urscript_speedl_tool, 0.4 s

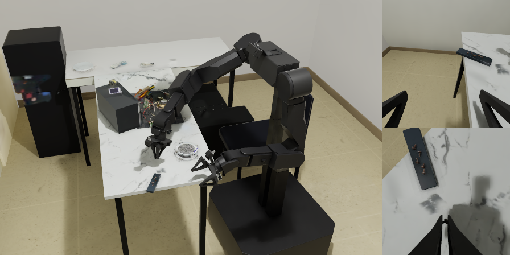R -162 1146 1432, -17 93 -32, -86 2 52, 7. L 29 1138 1280, -88 35 -31, -34 -2 94, 99. Camera 1213, 0 56 83, 100 0 0

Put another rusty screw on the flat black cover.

speedl(in_tool([0.075, -0.068, 0.036, 0.01, 0.14, -0.03]), a=5) # right
rq_move(255) # right
speedl(in_tool([0.000, 0.000, 0.000, 0.00, 0.00, 0.00]), a=5) # left
rq_move(3) # left
